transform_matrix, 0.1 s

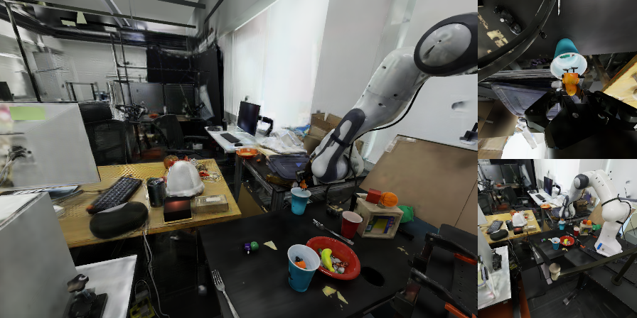R 672 -188 173, 48 -22 -85, 42 91 1, 29. Camera 247 601 602, 70 -61 -36, -65 -76 4
matrix: -0.766 0.422 0.485 0.672 0.361 0.907 -0.219 -0.188 -0.532 0.007 -0.847 0.173; gripper: 0.029

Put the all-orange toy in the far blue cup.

matrix: -0.767 0.414 0.490 0.674 0.348 0.910 -0.225 -0.190 -0.539 -0.002 -0.842 0.172; gripper: 0.000
